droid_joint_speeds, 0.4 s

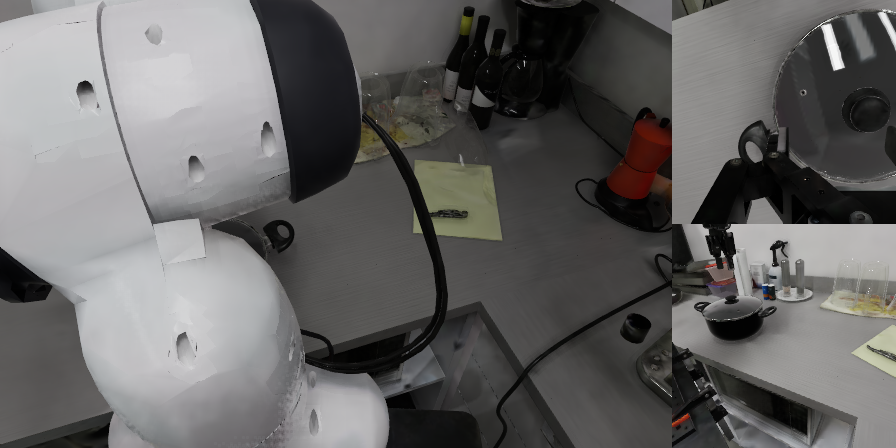R joints 5 -11 14 -142 0 128 14, 421 137 270, -4 -4 -100, -8 100 -4, 71. Camera -176 -84 874, 69 2 -73, 3 -100 0

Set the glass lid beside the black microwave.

[0.03, 0.04, 0.03, -0.03, 0.01, 0.14, 0.01, 0.18]
